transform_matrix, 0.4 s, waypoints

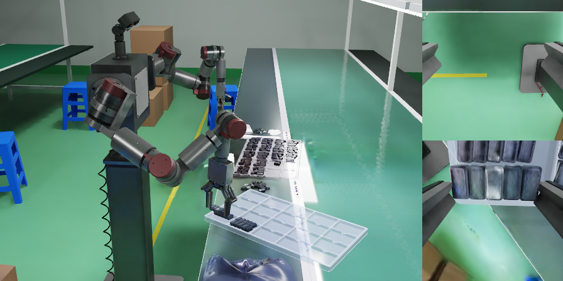R 385 -375 53, -6 4 -100, 83 -55 -7, 69. L 322 460 134, 1 -3 -100, 1 -100 3, 83. Camera 518 -1835 856, -10 93 -34, 99 11 0
right matrix: 0.556 0.829 -0.062 0.385 0.831 -0.555 0.040 -0.375 -0.001 -0.073 -0.997 0.053; gripper: 0.069
left matrix: 1.000 0.006 0.008 0.322 0.006 -1.000 -0.028 0.460 0.008 0.028 -1.000 0.134; gripper: 0.083

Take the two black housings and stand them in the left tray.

right matrix: 0.172 0.981 0.092 0.437 0.964 -0.187 0.188 -0.312 0.202 0.056 -0.978 0.055; gripper: 0.064
left matrix: 1.000 0.005 0.008 0.322 0.006 -1.000 -0.027 0.460 0.007 0.027 -1.000 0.134
